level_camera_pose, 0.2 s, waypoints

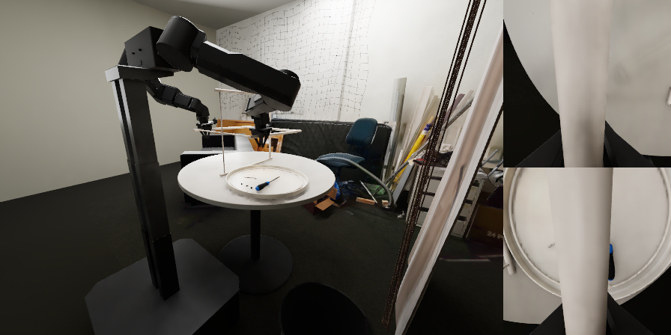R 50 200 986, 6 100 7, 74 1 -67, 20. L -306 206 1295, 6 100 6, 75 0 -66, 23. Camera 409, 0 31 95, 100 0 0
R512550496506600507574501433020 L424552574506600506575500434023

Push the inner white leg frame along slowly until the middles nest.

R511556492504600502574498433019 L419558572499600504576503435024
